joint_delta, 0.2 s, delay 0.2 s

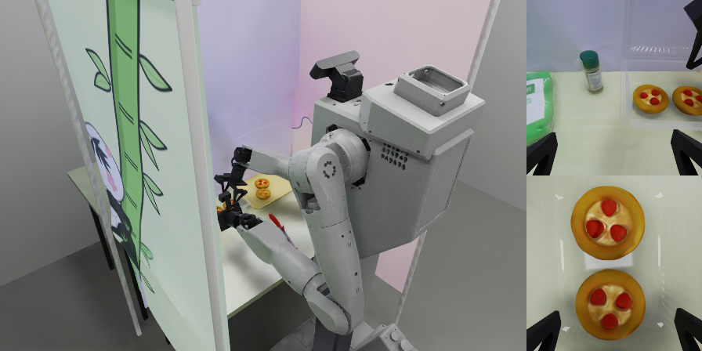R joints -27 -3 33 76 52 -35 81, 606 80 72, 6 36 -93, 100 -8 3, 89. L joints -30 3 2 -125 3 26 0, 455 241 150, 93 0 -36, -1 -100 -1, 89. Camera -568 875 1149, 63 -53 -56, -65 -76 0

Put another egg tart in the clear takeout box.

R549466491616482493475501
